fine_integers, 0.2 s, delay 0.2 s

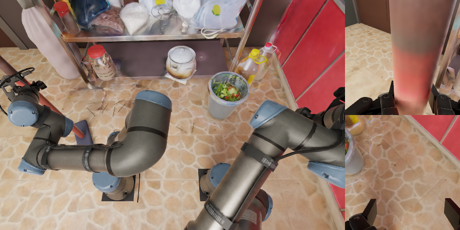R 115 -506 607, 34 -28 -90, -66 -75 -2, 87. L 351 597 549, 73 53 -43, 59 -81 1, 42. Camera -154 -40 1165, 50 1 -87, 0 -100 -1
11465,-50578,60732,27389,-10406,6406,8693,35132,59668,54854,-22872,-7559,-14564,4164

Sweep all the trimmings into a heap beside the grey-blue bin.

11470,-50578,60726,27377,-10433,6401,8760,42220,59308,57738,-23195,-5556,-14654,129
